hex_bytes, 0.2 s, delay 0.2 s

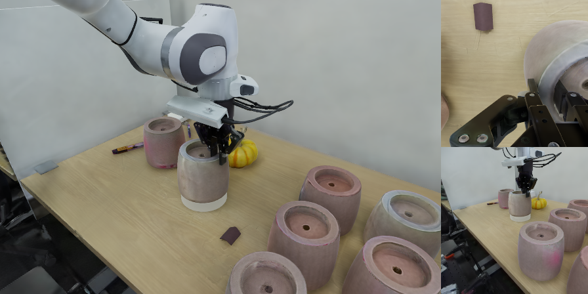R -5 399 597, 0 100 0, -80 0 60, 23. Camera 556, 0 52 85, 100 0 0

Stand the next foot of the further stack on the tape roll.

80E7E97F48008008004B8
